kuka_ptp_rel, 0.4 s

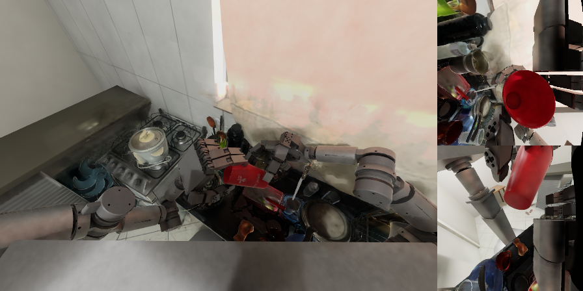R joints 133 -70 40 109 37 -64 -108, 304 -150 428, -78 49 -39, -43 4 90, 107, tips -103 -22 158, -169 -135 148, -148 -159 148, -51 -80 42, -34 -101 42. L joints -123 -120 53 7 94 -102 -2, 301 -38 442, 27 -81 -53, 70 -21 68, 69, tips -106 40 152, -143 126 142, -116 141 145, -46 83 41, -29 103 40. Torso joints 121. Base. Camera 36 1 894, 66 1 -75, 1 -100 -1

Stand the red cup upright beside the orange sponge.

R: PTP_REL {A1 3.03, A2 0.87, A3 1.42, A4 -2.74, A5 4.31, A6 0.20, A7 -2.36}
R: GRIP(105.0)
L: PTP_REL {A1 -0.21, A2 -0.04, A3 2.61, A4 1.11, A5 -2.71, A6 -0.21, A7 1.14}
L: GRIP(59.8)
